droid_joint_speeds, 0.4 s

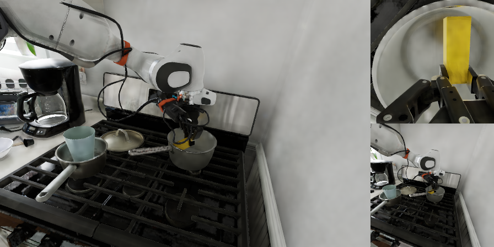R joints -26 49 -5 -65 3 122 2, 695 -393 121, 11 -6 -99, 54 84 1, 27. Camera 123 -601 486, 83 34 -43, 42 -90 11

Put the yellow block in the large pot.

[0.00, 0.10, 0.00, 0.02, 0.00, 0.08, 0.00, 1.00]
